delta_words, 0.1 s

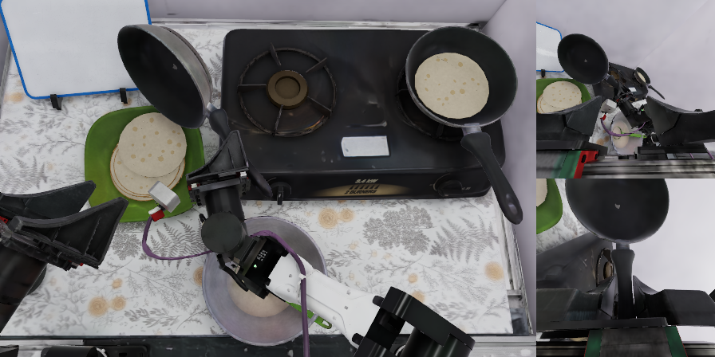R -43 652 241, -24 8 97, 4 -100 9, 30. L -199 498 111, 47 0 88, 68 -64 -37, 92. Camera 852, 3 96 26, 100 -3 0

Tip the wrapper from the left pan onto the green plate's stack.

R left 8 up 21 near 7 tipaway 5 ccw 2 close 30 L right 0
